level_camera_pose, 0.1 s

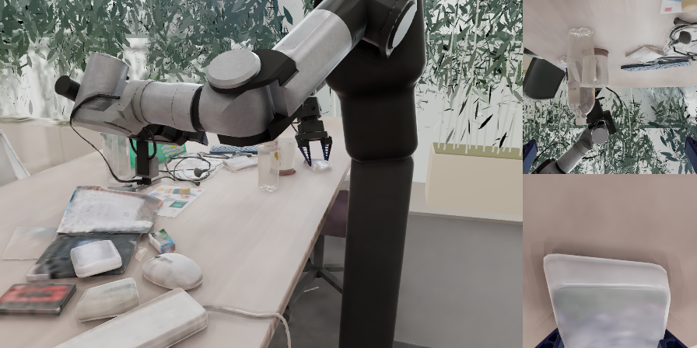R 201 434 1438, 14 92 -36, 93 0 36, 60. L -172 235 944, 34 53 78, -92 1 40, 103. Camera 450, 0 31 95, 100 0 0
R550609609514592464593500536060 L457559486534553578408501540103

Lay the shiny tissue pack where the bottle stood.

R550608610514592464593500536019
